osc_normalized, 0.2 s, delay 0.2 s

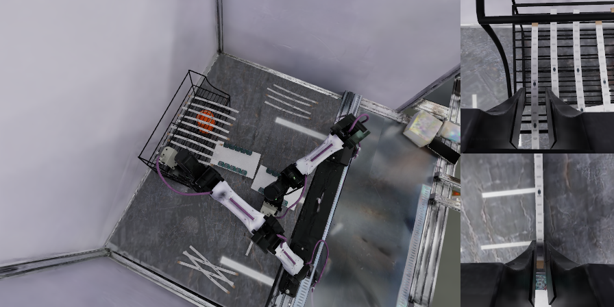R 194 122 28, 3 66 -75, 100 -6 -1, 8. L 591 153 176, 77 -1 -64, -2 -100 0, 27. Camera 305 291 1142, 12 -28 -95, -91 -42 1

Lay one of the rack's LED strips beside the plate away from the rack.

[0.000, 0.000, 0.002, -0.002, -0.004, 0.000, 1.00, 0.000, 0.000, 0.000, 0.000, 0.000, 0.000, 0.34]
